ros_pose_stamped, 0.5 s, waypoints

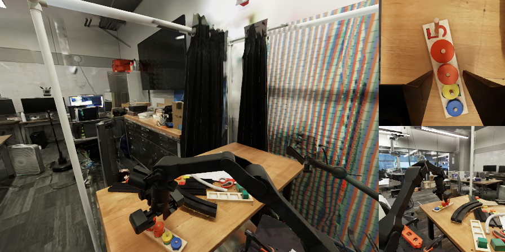R 456 227 59, 27 -2 -96, -6 -100 1, 48. Camera 49 460 524, 69 -68 -24, -71 -71 -2
pose: {position: {x: 0.4556, y: 0.2274, z: 0.0595}, orientation: {x: 0.990, y: -0.028, z: 0.135, w: 0.006}}
gripper: {position: 0.0481}

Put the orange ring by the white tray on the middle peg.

pose: {position: {x: 0.4216, y: 0.2293, z: 0.1269}, orientation: {x: 0.990, y: -0.029, z: 0.137, w: 0.006}}
gripper: {position: 0.0700}
